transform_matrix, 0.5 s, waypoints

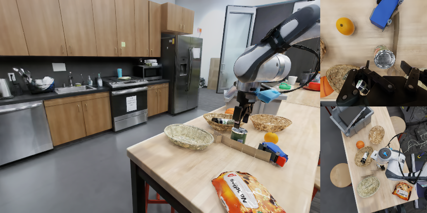R 467 -138 98, -1 0 -100, -24 97 0, 89. Camera 66 493 403, 84 -44 -32, -46 -89 1
matrix: -0.970 -0.241 -0.008 0.467 -0.241 0.971 0.001 -0.138 0.008 0.003 -1.000 0.098; gripper: 0.089

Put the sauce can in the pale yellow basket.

matrix: -0.971 -0.241 -0.007 0.470 -0.241 0.971 -0.001 -0.136 0.007 0.001 -1.000 0.052
